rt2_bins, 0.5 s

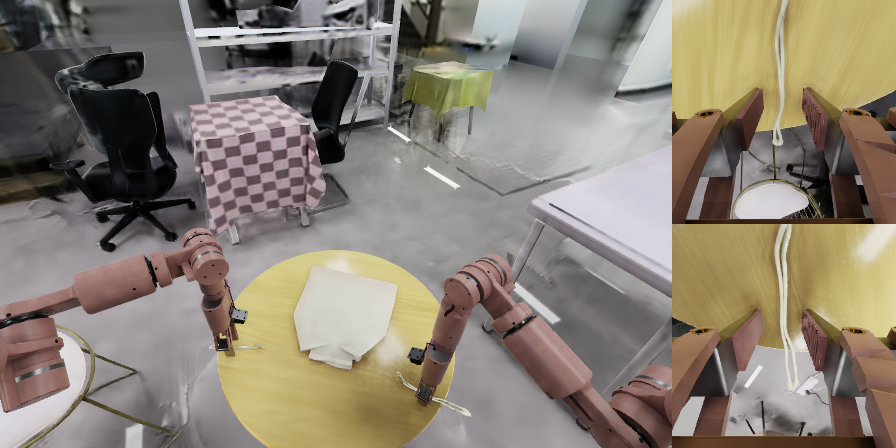R 389 -199 22, 0 -1 -100, 84 -53 1, 35. L 502 258 22, -1 1 -100, -100 -6 1, 35. Base. Camera 56 0 740, 79 0 -61, 0 -100 0

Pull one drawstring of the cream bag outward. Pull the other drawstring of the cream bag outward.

0 129 127 184 127 128 129 0 128 128 184 127 128 128 1 128 128 128
